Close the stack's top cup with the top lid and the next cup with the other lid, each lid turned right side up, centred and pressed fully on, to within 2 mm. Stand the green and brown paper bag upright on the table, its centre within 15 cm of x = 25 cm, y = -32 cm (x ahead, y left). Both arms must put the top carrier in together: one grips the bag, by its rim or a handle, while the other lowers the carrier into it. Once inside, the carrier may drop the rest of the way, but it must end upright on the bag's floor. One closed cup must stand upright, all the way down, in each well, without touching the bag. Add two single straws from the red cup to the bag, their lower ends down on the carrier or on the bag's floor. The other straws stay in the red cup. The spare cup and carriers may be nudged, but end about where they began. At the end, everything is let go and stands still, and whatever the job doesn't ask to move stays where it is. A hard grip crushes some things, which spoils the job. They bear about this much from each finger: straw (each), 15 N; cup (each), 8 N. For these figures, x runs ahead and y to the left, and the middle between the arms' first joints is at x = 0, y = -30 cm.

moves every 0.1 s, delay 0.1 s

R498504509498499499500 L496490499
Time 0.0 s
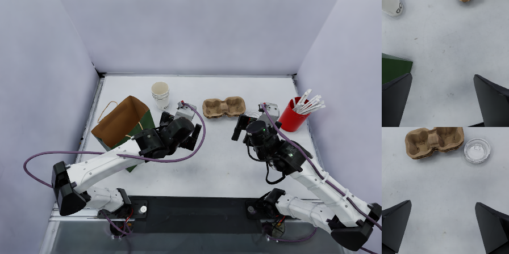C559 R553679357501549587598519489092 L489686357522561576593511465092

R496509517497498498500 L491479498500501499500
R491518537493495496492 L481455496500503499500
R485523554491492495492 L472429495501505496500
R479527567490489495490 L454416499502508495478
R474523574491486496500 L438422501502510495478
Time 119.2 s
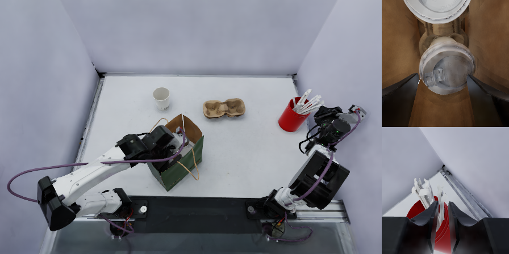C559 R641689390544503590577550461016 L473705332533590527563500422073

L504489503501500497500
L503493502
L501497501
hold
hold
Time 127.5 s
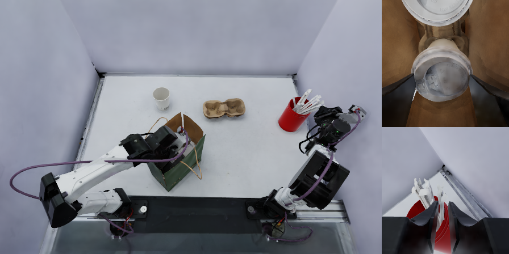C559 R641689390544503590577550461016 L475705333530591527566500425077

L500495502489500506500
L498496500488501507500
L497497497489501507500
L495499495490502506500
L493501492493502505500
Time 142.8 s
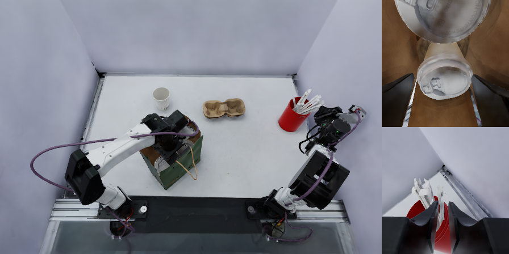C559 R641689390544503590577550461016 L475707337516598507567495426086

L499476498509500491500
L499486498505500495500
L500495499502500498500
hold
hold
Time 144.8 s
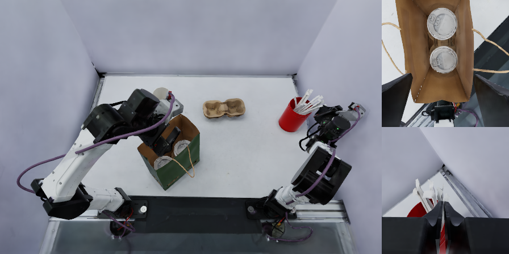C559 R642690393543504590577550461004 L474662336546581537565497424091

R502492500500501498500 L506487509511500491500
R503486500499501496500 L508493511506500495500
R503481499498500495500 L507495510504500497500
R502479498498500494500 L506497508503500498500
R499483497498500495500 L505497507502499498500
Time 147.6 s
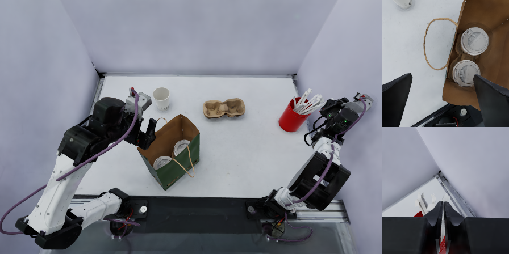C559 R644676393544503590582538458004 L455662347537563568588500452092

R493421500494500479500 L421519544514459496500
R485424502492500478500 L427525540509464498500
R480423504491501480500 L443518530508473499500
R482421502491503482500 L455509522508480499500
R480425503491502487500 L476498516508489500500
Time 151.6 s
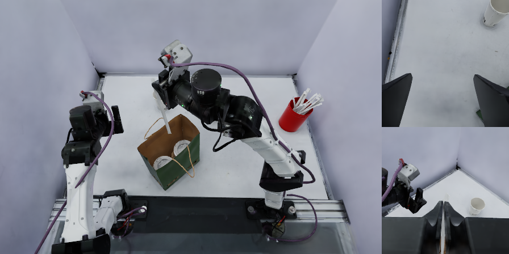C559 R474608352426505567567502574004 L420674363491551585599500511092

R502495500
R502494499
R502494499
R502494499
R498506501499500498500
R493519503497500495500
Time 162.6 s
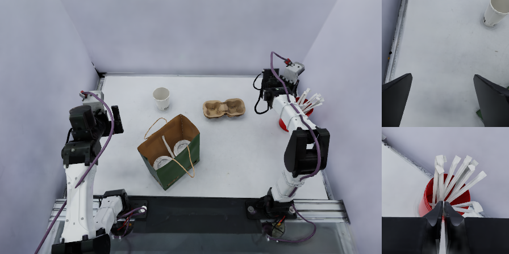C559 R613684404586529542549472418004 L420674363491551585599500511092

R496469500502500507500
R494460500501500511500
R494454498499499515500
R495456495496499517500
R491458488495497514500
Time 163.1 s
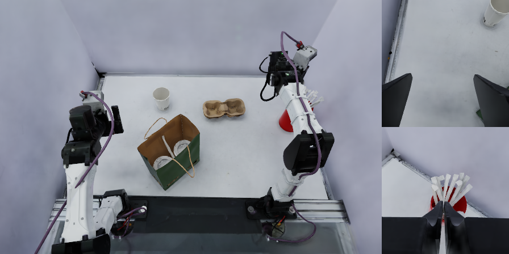C559 R612663406584532544551486415004 L420674363491551585599500511092

R485459481495495510500
R477458469496493504500
R472454462498492499500
R460456458500488496500
R455456457503486494500
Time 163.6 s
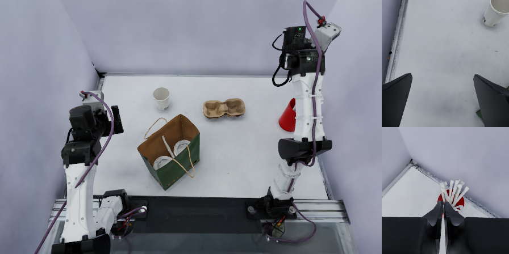C559 R606636399578534553556501417004 L420674363491551585599500511092

R437467466501478495500
R422469473502470495500
R407476478501463496500
R399484481500458496500
R395488478500455497500
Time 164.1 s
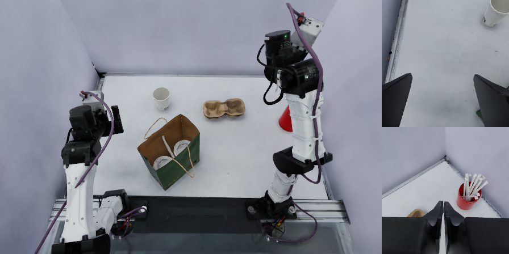C559 R576622387554528579582506443004 L420674363491551585599500511092

R392490475500453497500
R393489466501452498500
R394488458502452497500
R399489448503451497500
R403488439504451497500
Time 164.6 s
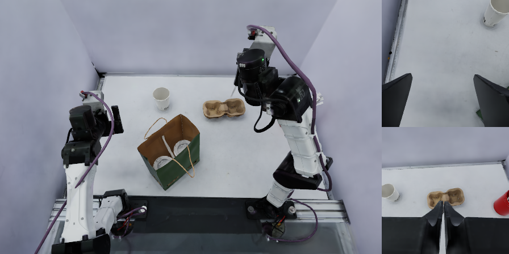C559 R535618374500527596600505498004 L420674363491551585599500511092

R412488433504453498500
R418487429505455499500
R429490430505459498500
R438490431506462499500
R452491444505469500500
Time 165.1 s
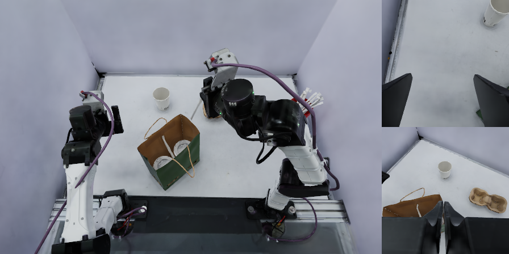C559 R504615347449525582585502552004 L420674363491551585599500511092

R462491454505475500500
R476493473504484500500
R484494485503490501500
R487496493503493501500
R488498496502495500500
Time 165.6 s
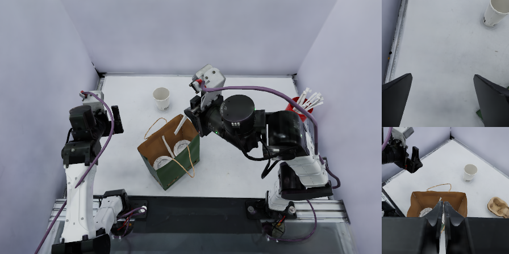C559 R495613334432523569571501570004 L420674363491551585599500511092

R489498496502495500500
R490498496502496500500
R491499497502497500500
R491500498
R493501499
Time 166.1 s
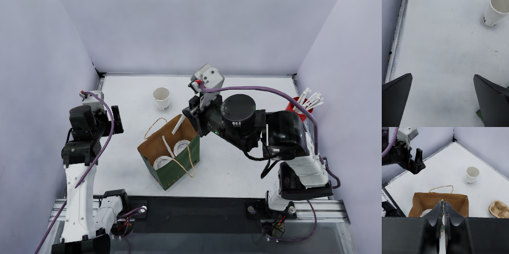C559 R494612333430522568569500572004 L420674363491551585599500511092

R495503499
R497504500
R499503500
hold
hold
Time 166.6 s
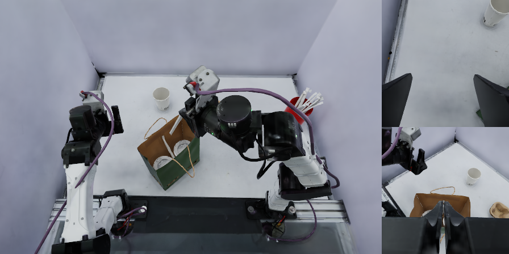C559 R492613333429522567568499573004 L420674363491551585599500511092

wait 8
R498510500497500497500
R494522501494500495500
R488543504489500489500
R482563506485501484500
R480573511482501482500
R479580514481501480500
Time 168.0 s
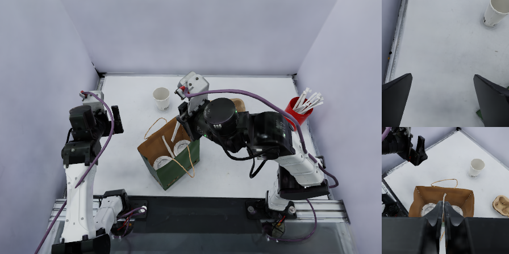C559 R489623334431533565568499573004 L420674363491551585599500511092

R479579515481500481500
R480574514482500483500
R482566512483500485500
R483560512484500487500
R484557513485500487500
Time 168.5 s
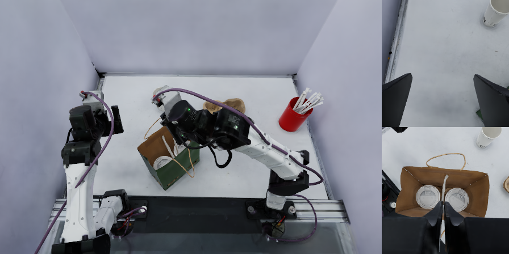C559 R481649340442558556568498573004 L420674363491551585599500511092

R485556513486500487500
R489553510488501488500
R492548508489501491500
R496540505491501494500
R496536505493501496500
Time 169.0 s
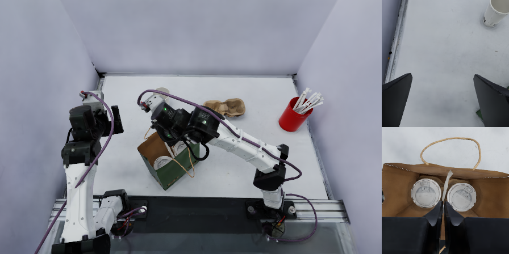C559 R476668344451574547568498574004 L420674363491551585599500511092

R495528506495502498500
R494521505497502500500
R499515503497502499500
R503513501496501498500
R502503502497502501524
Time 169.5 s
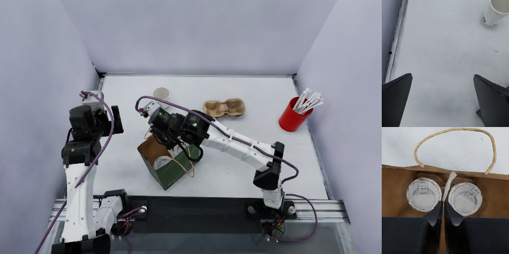C559 R475678345454577544567498574004 L420674363491551585599500511092

R502500502498502501524
R502500503498502501518
R502500503
R502500502
R502500501
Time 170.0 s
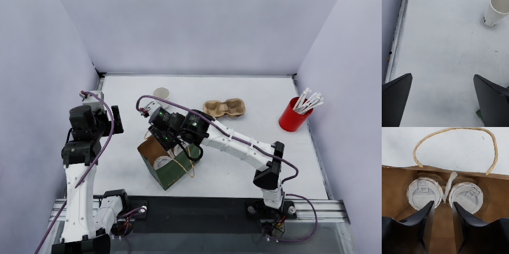C559 R475678346454578543568499573027 L420674363491551585599500511092

R501499500
R502485497501500501500
R504470496502500503500
R509448491504499506523
R513437488506499507523
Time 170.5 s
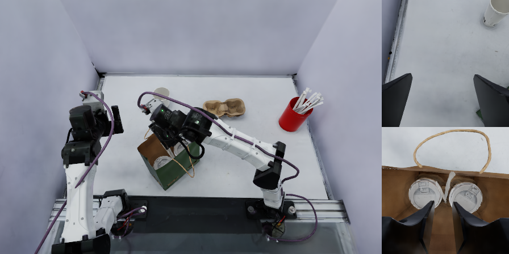C559 R475673346451575544569502573030 L420674363491551585599500511092

R523445479508501505540
R529458471510502504538
R531475470510504501535
R532474475511505503516
R521475491510505505505
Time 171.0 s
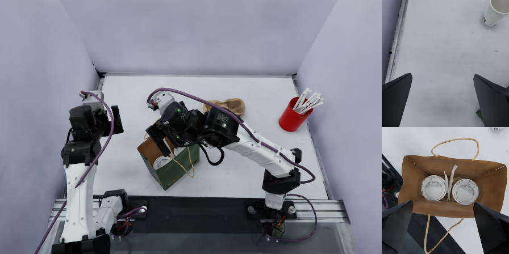C559 R481654336443566549567503574089 L420674363491551585599500511092

R511485501507505503500
R502495506505504501500
R497501506503504499500
R497502505503503499500
R497501505503503499500
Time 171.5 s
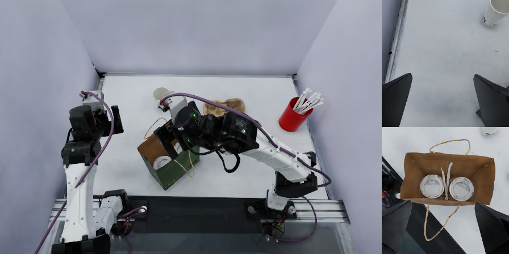C559 R486648334442561554569502572091 L420674363491551585599500511092

R496502503502502499500
R496502502
R496501500
R499498500
R500495499
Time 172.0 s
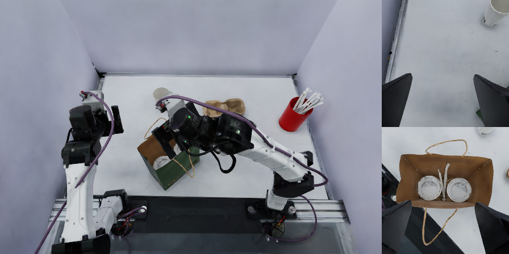C559 R485650335445561557571499571091 L420674363491551585599500511092

R501495499
R501495499
R501497499
R501497499
R501498499
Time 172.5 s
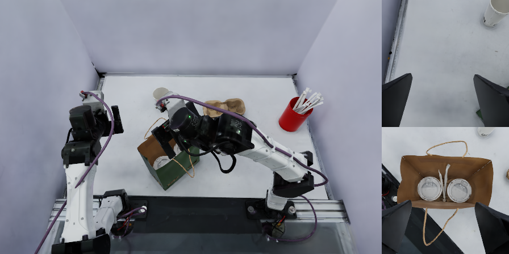C559 R485649335444560557571499570091 L420674363491551585599500511092

R501498499
hold
hold
hold
hold
hold
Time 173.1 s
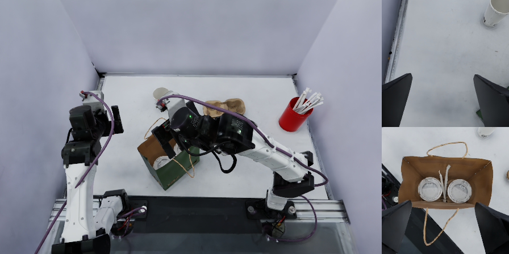C559 R485649335444560557571500570091 L420674363491551585599500511092

hold
hold
hold
hold
hold
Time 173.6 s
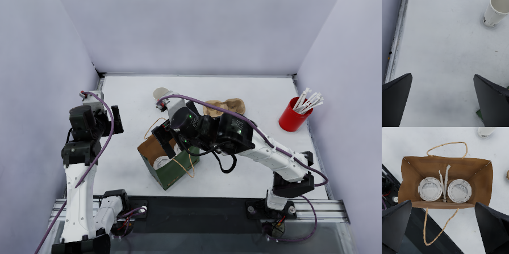C559 R485649335444560557571500570091 L420674363491551585599500511092

hold
hold
hold
hold
hold
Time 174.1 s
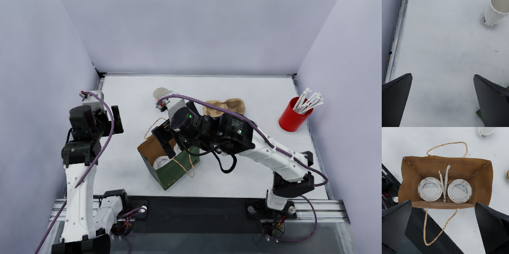C559 R485649335444560557571500570091 L420674363491551585599500511092

done
